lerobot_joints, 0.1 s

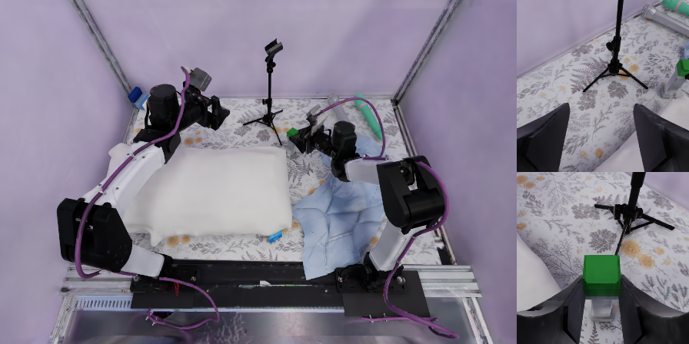R joints 14 105 50 44 -32 -7, 450 -100 133, 67 72 -15, 73 -68 1, 32. L joints -12 86 68 4 25 5, 444 144 279, 78 -59 -21, -61 -80 0, 61. Camera -120 9 855, 51 2 -86, 1 -100 -2
{"right_j1.pos": 14.2, "right_j2.pos": 105.2, "right_j3.pos": 49.7, "right_j4.pos": 44.0, "right_j5.pos": -32.4, "right_j6.pos": -6.5, "right_grip.pos": 36, "left_j1.pos": -12.2, "left_j2.pos": 85.8, "left_j3.pos": 68.1, "left_j4.pos": 4.1, "left_j5.pos": 24.7, "left_j6.pos": 5.5, "left_grip.pos": 69}

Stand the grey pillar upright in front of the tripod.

{"right_j1.pos": 14.2, "right_j2.pos": 105.3, "right_j3.pos": 49.7, "right_j4.pos": 44.3, "right_j5.pos": -32.4, "right_j6.pos": -6.5, "right_grip.pos": 0, "left_j1.pos": -12.2, "left_j2.pos": 85.8, "left_j3.pos": 68.1, "left_j4.pos": 4.1, "left_j5.pos": 24.7, "left_j6.pos": 5.5, "left_grip.pos": 69}
